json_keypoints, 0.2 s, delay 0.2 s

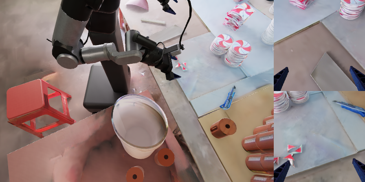R 330 -215 173, 78 14 -61, 15 -99 -3, 103. L 340 234 174, 80 -9 -60, -14 -99 -3, 103. Camera 186 -665 850, -7 42 -91, 100 6 -5
{"right": {"points": [236.4, -231.7, 246.0, 321.3, -154.3, 175.3, 339.6, -276.2, 171.5]}, "left": {"points": [244.0, 244.5, 245.8, 331.1, 172.5, 172.2, 348.1, 294.7, 176.2]}}

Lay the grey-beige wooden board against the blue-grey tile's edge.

{"right": {"points": [251.7, -253.3, 249.8, 320.1, -167.0, 171.9, 356.7, -284.9, 171.2]}, "left": {"points": [244.2, 240.9, 256.9, 320.6, 170.4, 170.8, 336.0, 292.8, 172.7]}}
